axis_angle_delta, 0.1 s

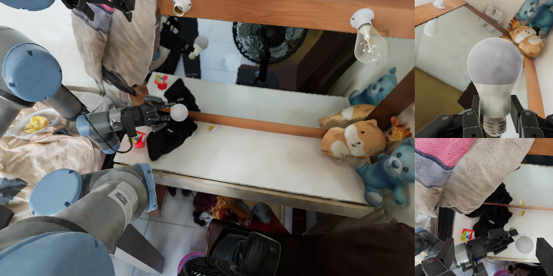R 370 -287 612, 46 -3 -89, 0 -100 3, 87. L 391 -389 271, 32 -95 0, -50 -17 -85, 35. Camera -163 -570 913, 57 6 -82, 10 -99 -1

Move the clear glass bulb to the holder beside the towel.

left position: -0.5 0.0 0.2; rotation: -0.70 0.60 -0.38 4.0; gripper: 0.0
